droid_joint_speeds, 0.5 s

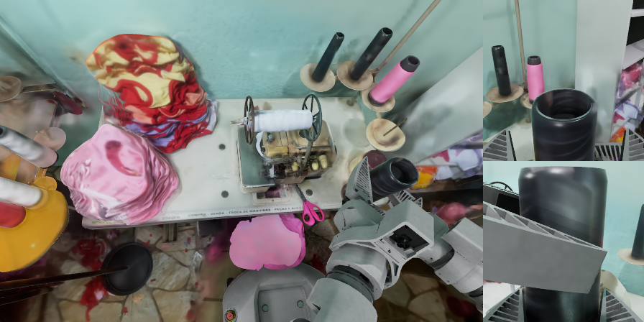R joints -79 -15 -2 -146 9 -40 17, 498 -70 289, 84 48 -27, 50 -87 0, 75. L joints 47 27 13 -150 -43 68 0, 485 -67 368, 63 -70 -34, -74 -67 1, 109. Camera 382 268 771, 37 -11 -92, -9 -99 8

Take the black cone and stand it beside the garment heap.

[-0.02, 0.00, -0.01, -0.01, -0.01, 0.01, -0.01, 0.71, -0.04, 0.02, 0.03, 0.03, -0.06, -0.02, 0.06, 0.08]
